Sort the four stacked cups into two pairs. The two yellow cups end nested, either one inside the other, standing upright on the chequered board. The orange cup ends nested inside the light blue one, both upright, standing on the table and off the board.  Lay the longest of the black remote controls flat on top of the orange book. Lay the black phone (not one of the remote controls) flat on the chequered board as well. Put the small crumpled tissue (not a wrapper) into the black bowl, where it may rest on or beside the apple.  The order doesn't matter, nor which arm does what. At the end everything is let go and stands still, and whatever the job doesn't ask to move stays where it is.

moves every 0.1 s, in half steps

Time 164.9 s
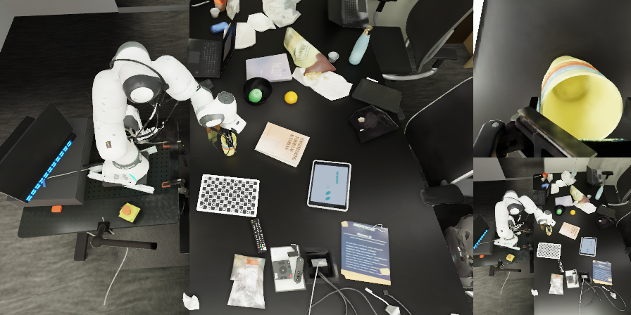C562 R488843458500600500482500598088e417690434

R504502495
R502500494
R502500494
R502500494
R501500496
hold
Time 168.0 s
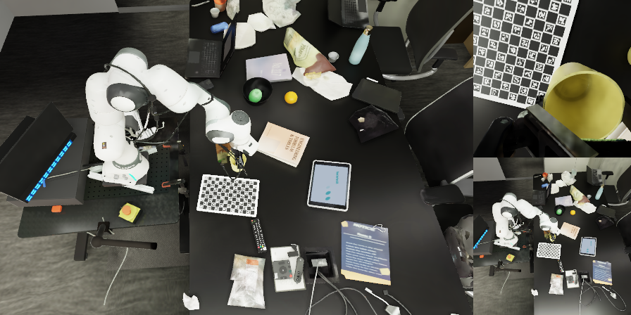C562 R500830418498600497488503599078e414686422

R537534445506498495490
R539540444506498495490
R542546436506500495490
R536540450506500495490
R536550450505500496490
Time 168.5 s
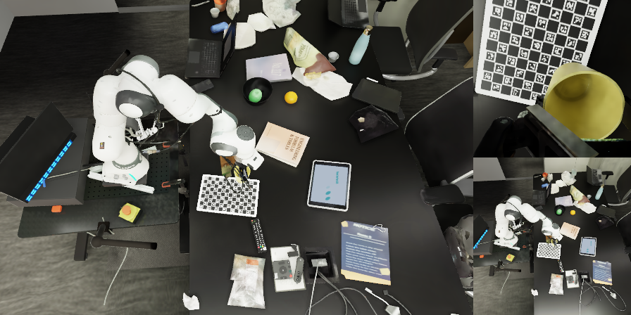C562 R505836406498600497490502599078e421691419

R534558453505498496490
R536564454505498496490
R532558462506498495490
R527556475506498495490
R521552489505498494490
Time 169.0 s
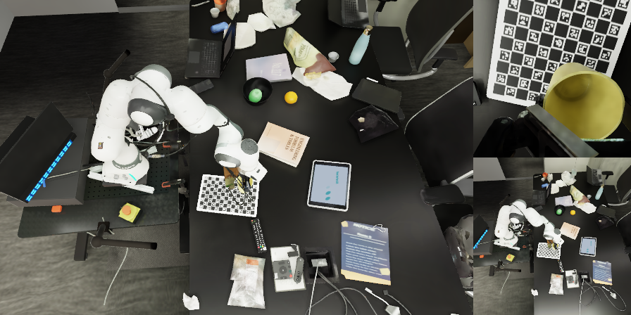C562 R508846397497600497490502600078e429698416

R518548499505498494490
R516542505506498495490
R515534507506498495490
R516526505506498495490
R515522507506496495490
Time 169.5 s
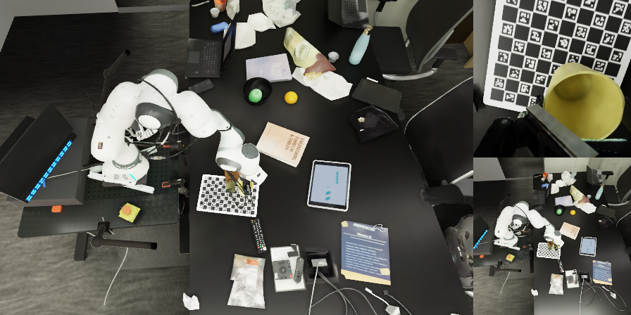C562 R509853396497600497491503600078e434702416

R514522508508496493490
R513522510508498493490
R511522509508498493490
R511516509506498495490
R511510509505498494490
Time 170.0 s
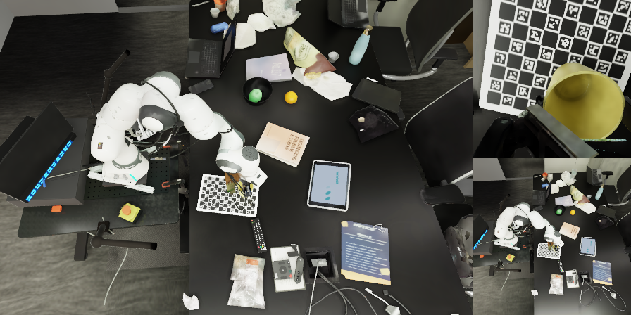C562 R509856396497600497490502600078e435704415

R513504510505498494490
R511504509505498494490
R510504510506498495490
R510504510506498495490
R507504508505498496490
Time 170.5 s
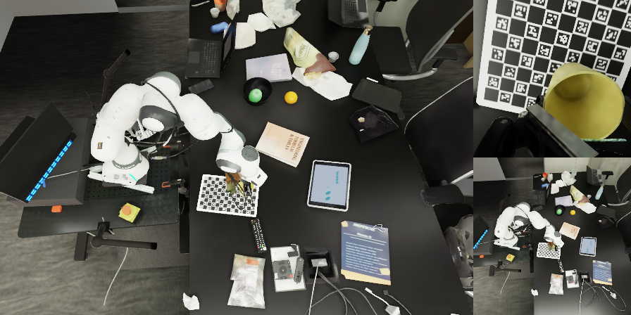C562 R510856397498600498490501600078e435705415

R505502504
hold
hold
hold
hold
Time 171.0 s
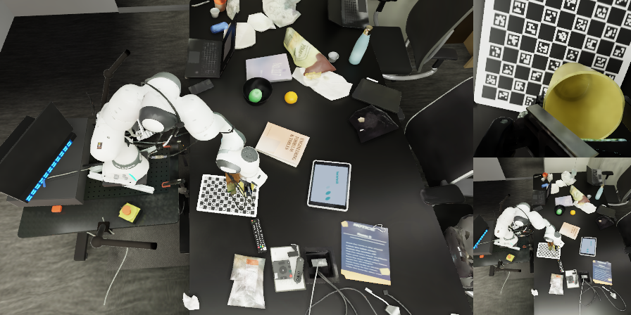C562 R510856397499600500490500599078e436705415

hold
R499502502500500500514
R499502502500500500510
R499502502500500500510
R500500500500500500505
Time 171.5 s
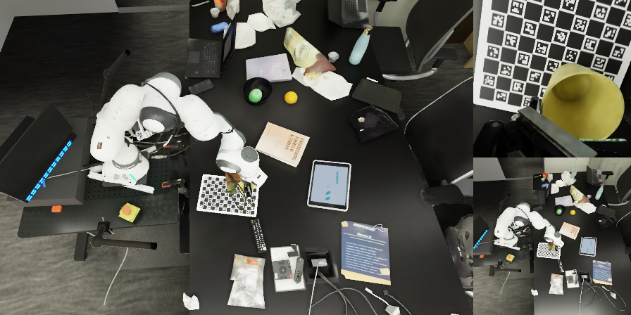C562 R510857398499600500489500599088e436705415

R496476499
R491452498500500503500
R479428527
R466406557499498504500
R452410582499496504500
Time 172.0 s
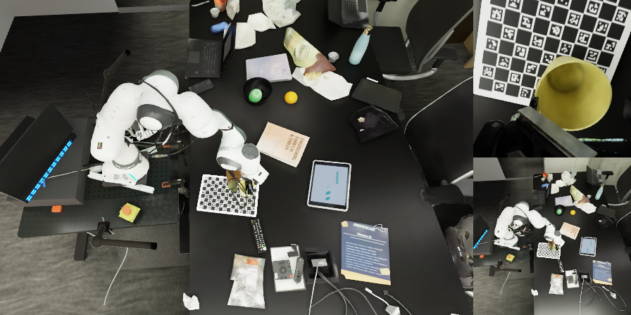C562 R512851401500600501488499599088e433702416

R437424598498496506500
R430440597498498506500
R427452590498498506500
R431458586496500505500
R433460583495500504500
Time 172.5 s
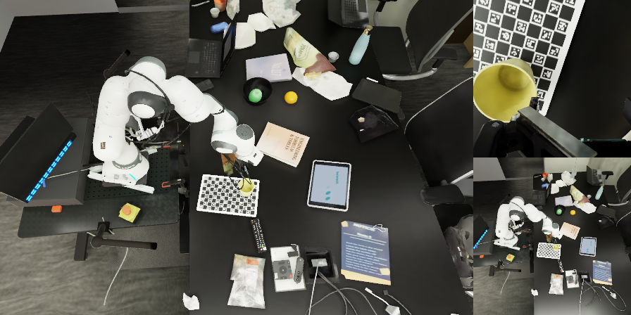C562 R505844420500600502484498599088e426695423

R438460583495500504500
R439460585494498501500
R441460583
R442460581494498501500
R443460580
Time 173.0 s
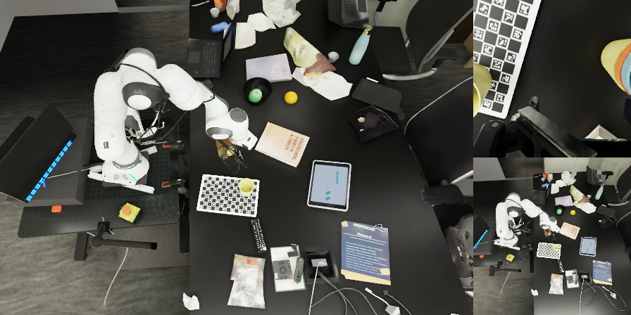C562 R499840437499600502481498598088e420691428

R446460580496498499500
R446466572
R449470562
R454476550
R459478537493500499500
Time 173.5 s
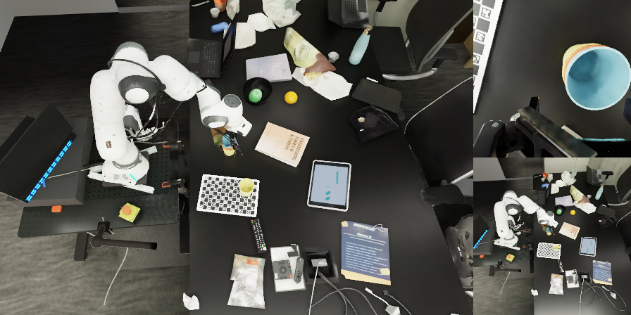C562 R494838451499600503479497598088e416689432

R464480527493500499500
R469482517
R473490509
R475496503
R476500499
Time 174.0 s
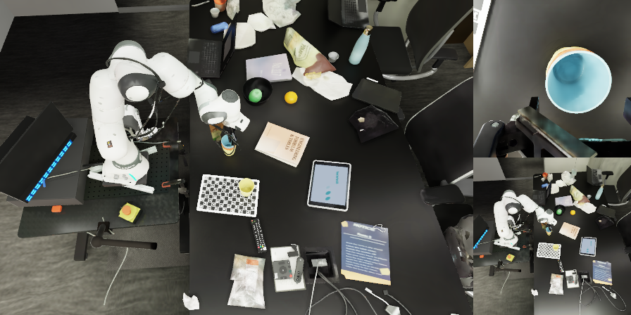C562 R491838457499600502477498597088e415688434

R478504498
R480508500
R482510501
R483508499
R486504499
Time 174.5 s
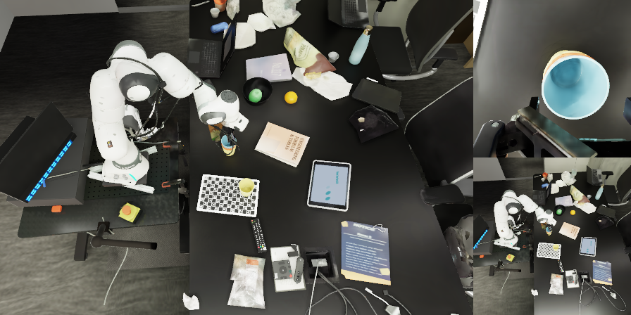C562 R490839458499600502478498597088e415689434

R488500496
R488498496
R488498496
R488498496
R488498496
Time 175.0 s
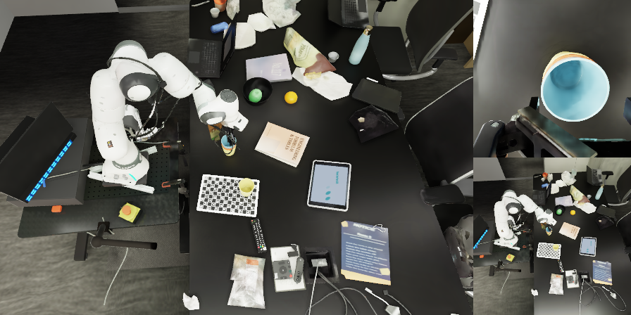C562 R490840458499600500478499597088e415689434

R491496495
R495494494
R498492493
R499492494
R500492497
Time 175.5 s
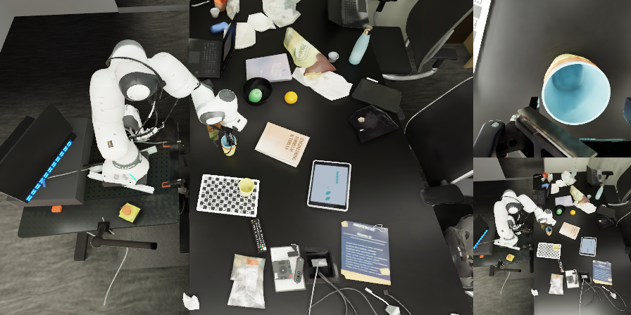C562 R489840457500600499479501598088e415688435

R498494499
hold
hold
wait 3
R500518500
R501530498
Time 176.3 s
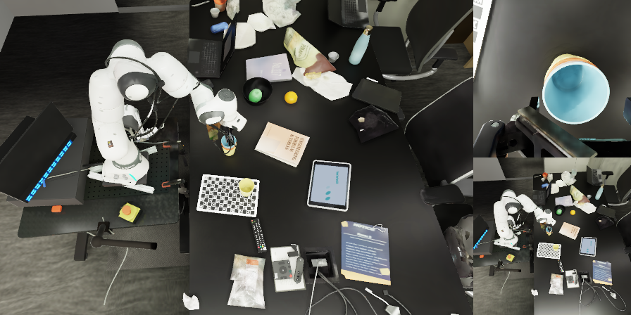C562 R488839457500600499479501598088e414688434

R501532498
R506538499
R507540501
R509540502
R512538501
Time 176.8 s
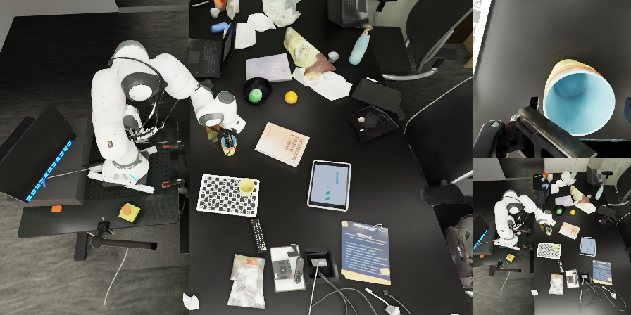C562 R487843456499600499479501598088e416690435

R512530501
R513530503
R515530504
R515530504
R515526504
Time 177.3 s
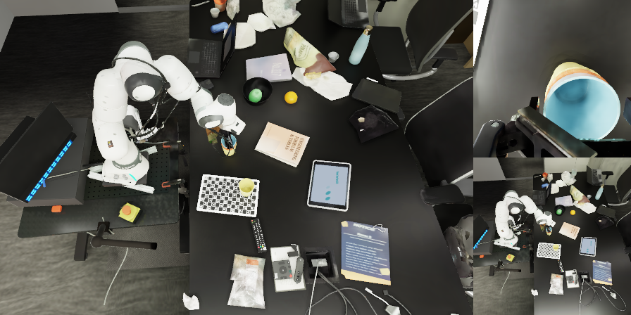C562 R487846456499600499479501598088e418691436

R516522505
R516516505
R516514505
R516514505
R516514505
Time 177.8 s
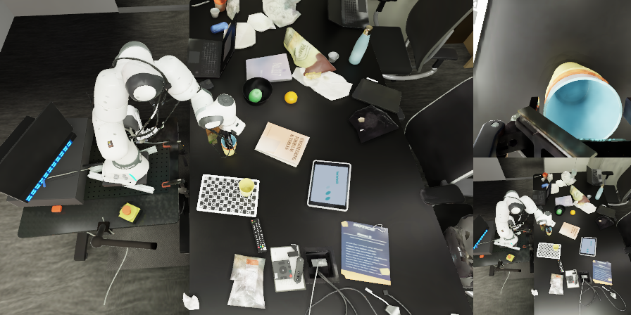C562 R487847456499600499479501598088e419692436

R516514505
R512512504
R506508502503500500460
R502502501503500500460
R500498500503500500460
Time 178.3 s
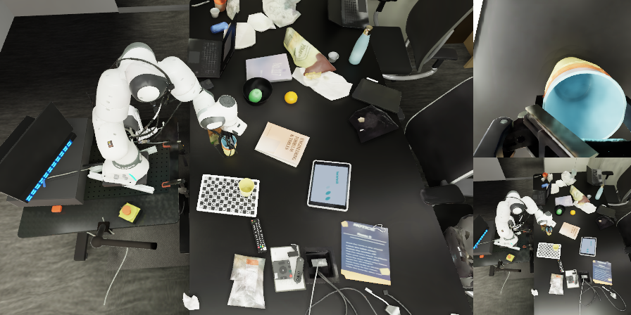C562 R489849457500600499479501598078e421693437

R497496500502500501460
R496496502502500501460
R496496502502500501460
R496496502
R497496500
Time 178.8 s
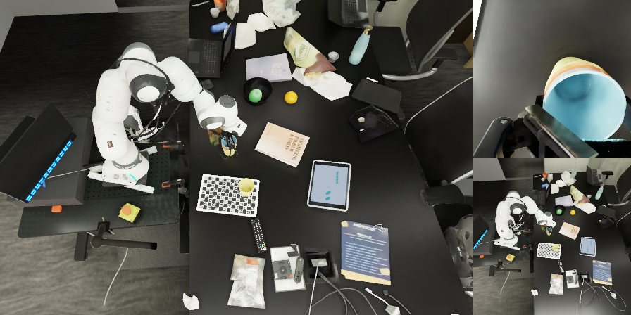C562 R489849457500600500479500598078e421693437

R497496500
R497496500
R497496500
R497496500
R497496500
R497496500
R497496500
R496496499
R497496498
R497496498
R497498498
R497498498
hold
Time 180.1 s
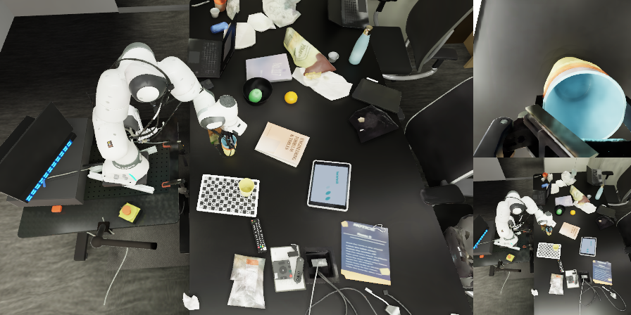C562 R489848457500600500479500598078e421693436

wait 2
R492478497
R488456496499500504490
R489412494
R494376495
R514382475
